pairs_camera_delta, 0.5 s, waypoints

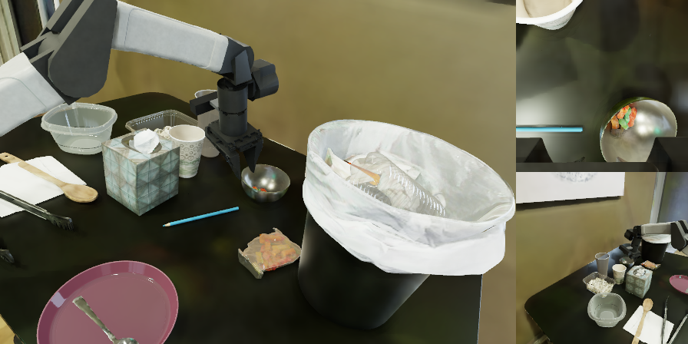R -28 -2 704, -4 71 70, 79 -41 46, 35. Camera 474, 15 -83 -53

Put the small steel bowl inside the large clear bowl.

position x=+0 y=+32 z=+26 rotation rx=+0.0 ry=+0.0 rz=+0.2 grip=-1
